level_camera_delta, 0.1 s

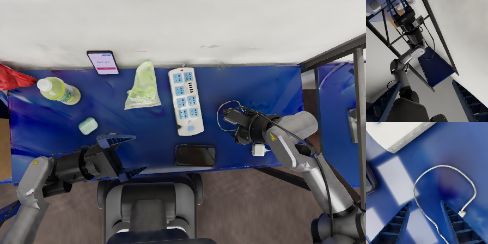R 289 831 15, -22 97 7, 40 2 91, 51. L -47 646 -63, 94 -25 24, -34 -47 82, 94. Camera 870, 12 99 3, 99 -12 0

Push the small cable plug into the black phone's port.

R545494540501517499499 L500500500500500500502
